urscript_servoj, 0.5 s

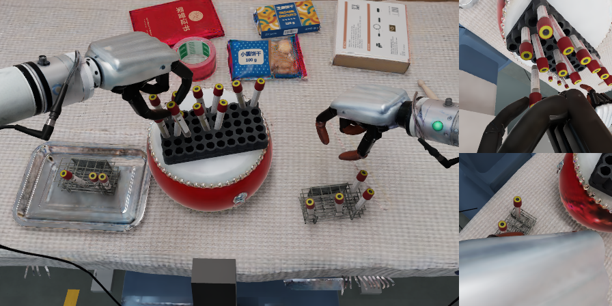R joints 37 -55 16 -98 -116 31 28, 349 -182 141, -34 44 -83, 76 65 3, 29, tips -14 94 122, -30 119 150, -27 73 82, -42 76 72, -57 80 60. L joints -56 -42 -15 -129 56 37 21, 344 83 256, -24 -49 -84, 79 -60 13, 15, tips 7 100 117, 28 116 144, 27 80 87, 42 86 73, 58 86 61. Camera -12 -17 722, 51 3 -86, 2 -100 -2
servoj([0.6439, -0.9542, 0.2818, -1.7089, -2.0233, 0.5350, 0.4938]) # right
rq_move(186) # right
set_thumb([-0.014, 0.094, 0.122]) # right
set_index([-0.030, 0.119, 0.150]) # right
set_middle([-0.027, 0.073, 0.082]) # right
set_ring([-0.042, 0.076, 0.072]) # right
set_little([-0.057, 0.080, 0.060]) # right
servoj([-0.9779, -0.7316, -0.2568, -2.2530, 0.9793, 0.6490, 0.3688]) # left
rq_move(219) # left
set_thumb([0.007, 0.100, 0.117]) # left
set_index([0.028, 0.116, 0.144]) # left
set_middle([0.027, 0.080, 0.087]) # left
set_ring([0.042, 0.086, 0.073]) # left
set_little([0.058, 0.086, 0.061]) # left

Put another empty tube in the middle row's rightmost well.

servoj([0.6807, -1.0161, 0.0687, -1.4234, -2.2142, 0.7480, 0.7247]) # right
rq_move(170) # right
servoj([-1.5009, -1.0147, -0.1677, -2.0258, 0.4426, 0.6850, 0.6607]) # left
rq_move(255) # left
